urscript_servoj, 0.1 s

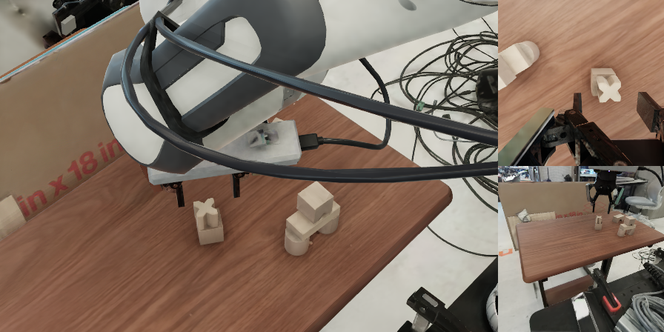R joints 7 26 -7 -118 4 143 28, 592 -1 83, -1 0 -100, 50 86 0, 58. Camera 187 302 751, 47 -42 -78, -67 -74 0
servoj([0.1218, 0.4535, -0.1253, -2.0569, 0.0684, 2.5001, 0.4861])
rq_move(86)

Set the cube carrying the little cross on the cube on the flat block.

servoj([0.1200, 0.4617, -0.1231, -2.0603, 0.0708, 2.5154, 0.4821])
rq_move(87)
